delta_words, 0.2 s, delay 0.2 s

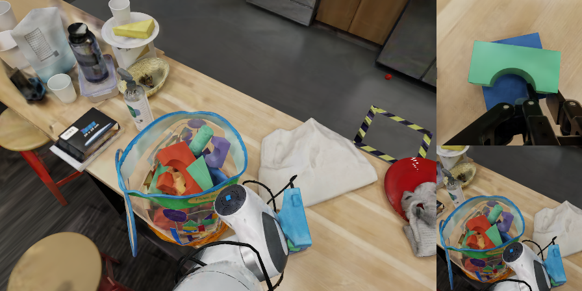R 181 827 222, 47 88 -1, 3 -3 -100, 18. Camera 882, 0 83 55, 100 0 0

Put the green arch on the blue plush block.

R left 1 up 1 near 1 tipaway 0 close 17
